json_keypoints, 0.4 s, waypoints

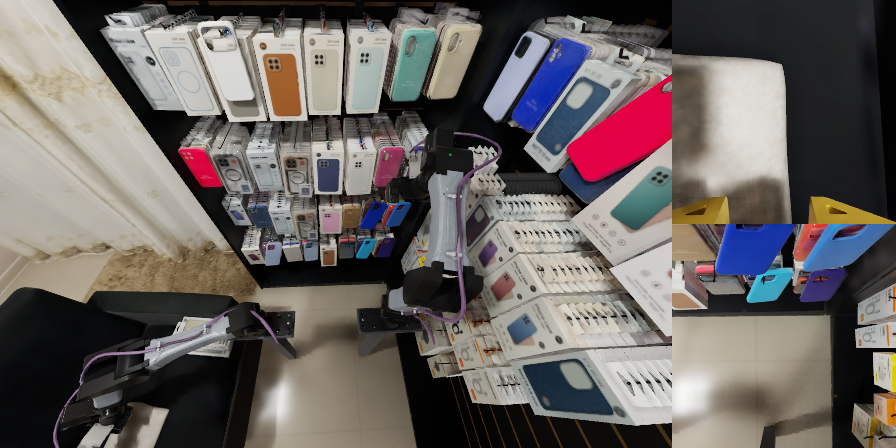R 277 -258 611, 48 -1 -88, 0 -100 1, 93. L -250 738 56, -43 40 -81, 17 92 36, 20. Camera -183 -5 1092, 60 -5 -80, -5 -100 2
{"right": {"points": [219.6, -255.9, 716.7, 277.0, -201.0, 610.5, 276.6, -314.0, 611.9]}, "left": {"points": [-198.5, 689.5, 153.2, -246.6, 756.3, 63.6, -253.5, 719.3, 48.8]}}

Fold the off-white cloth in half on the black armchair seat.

{"right": {"points": [219.5, -255.9, 716.7, 277.0, -201.0, 610.5, 276.5, -314.0, 612.0]}, "left": {"points": [-190.6, 705.6, 122.8, -232.3, 772.2, 30.0, -240.2, 736.0, 16.0]}}
